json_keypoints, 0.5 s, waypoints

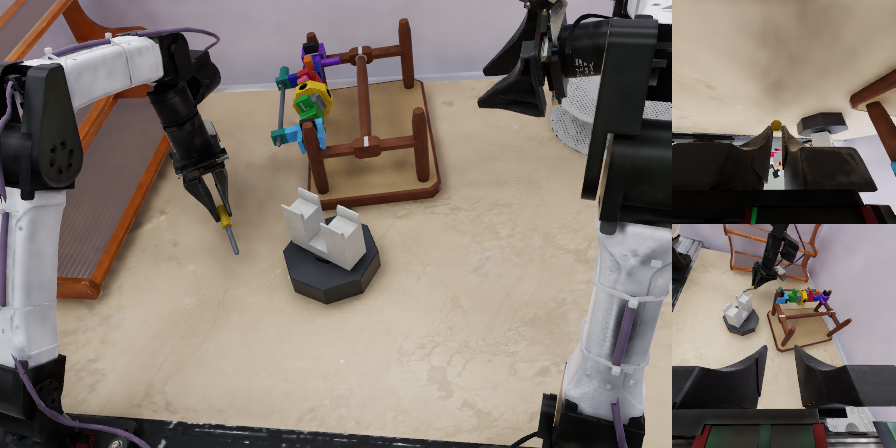R 383 -221 252, 20 96 -20, 96 -14 25, 42. L 358 173 60, -23 -18 -96, 47 -88 6, 14. Camera -250 -196 701, 65 21 -73, 14 -98 -16
{"right": {"points": [359.5, -336.3, 275.5, 353.3, -216.5, 244.2, 412.6, -225.4, 259.6]}, "left": {"points": [386.0, 195.3, 174.4, 366.5, 158.0, 60.7, 350.4, 188.4, 58.7]}}

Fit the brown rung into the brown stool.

{"right": {"points": [359.6, -336.2, 275.5, 353.2, -216.5, 244.3, 412.7, -225.4, 259.5]}, "left": {"points": [377.9, 204.6, 139.7, 334.2, 170.8, 32.7, 324.5, 188.3, 33.0]}}
